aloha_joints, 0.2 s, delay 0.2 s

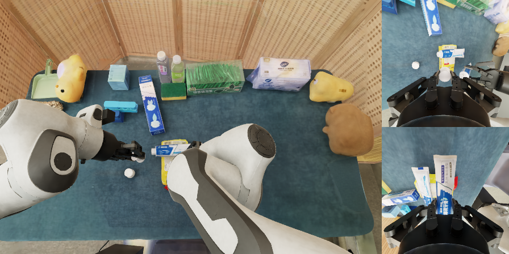R joints 41 -7 -15 -151 44 146 29, 376 0 165, -4 44 -90, -99 -11 -1, 38. L joints -24 -20 22 -155 -31 136 -34, 392 150 209, 3 -47 -88, 14 -87 47, 28. Camera 263 -20 831, 35 2 -93, 8 -100 1
[-0.424, -0.347, 0.385, -2.711, -0.538, 2.380, -0.594, 0.33, 0.723, -0.117, -0.254, -2.635, 0.770, 2.556, 0.504, 0.45]

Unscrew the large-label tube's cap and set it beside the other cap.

[-0.373, -0.162, 0.357, -2.663, -0.344, 2.514, -0.643, 0.01, 0.750, -0.010, -0.164, -2.565, 0.462, 2.632, 0.890, 0.00]
